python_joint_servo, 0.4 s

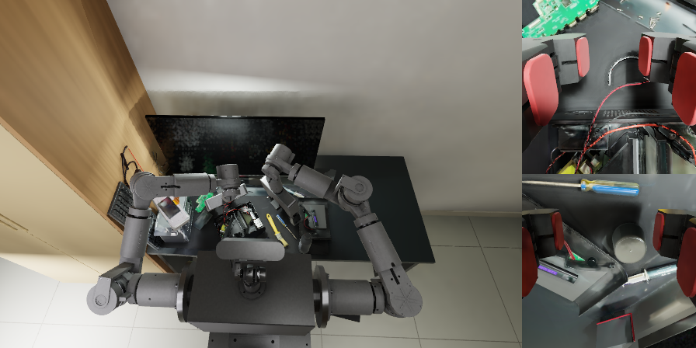R joints 13 111 -3 -41 92 99 -71, 442 -118 79, 16 -17 -97, 75 66 0, 106. L joints -33 99 34 -79 75 -72 73, 498 201 66, 41 23 -88, 45 -89 -3, 64. Camera -176 -44 1320, 56 4 -83, 4 -100 -2
right.servo_j([0.233, 1.940, -0.055, -0.707, 1.598, 1.728, -1.235])
right.gripper.move(0.106)
left.servo_j([-0.580, 1.724, 0.586, -1.377, 1.312, -1.253, 1.268])
left.gripper.move(0.064)

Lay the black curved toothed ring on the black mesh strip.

left.servo_j([-0.534, 1.733, 0.604, -1.354, 1.313, -1.228, 1.276])
left.gripper.move(0.032)
